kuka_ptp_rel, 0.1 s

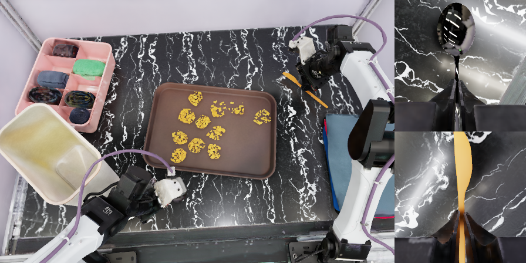R joints -7 135 112 -50 -16 -42, 506 -338 44, 34 25 -91, 61 -79 1, 6. L joints -38 64 24 -20 17 24, 157 144 32, 21 -52 -83, -92 -40 2, 4. Camera 40 33 856, 37 -1 -93, -6 -100 -1

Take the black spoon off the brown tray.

R: PTP_REL {A1 -0.04, A2 -0.01, A3 -1.17, A4 1.15, A5 -0.08, A6 -0.06}
R: GRIP(0.0)
L: PTP_REL {A1 -0.27, A2 0.58, A3 -0.64, A4 1.34, A5 -0.35, A6 -0.16}
L: GRIP(0.0)
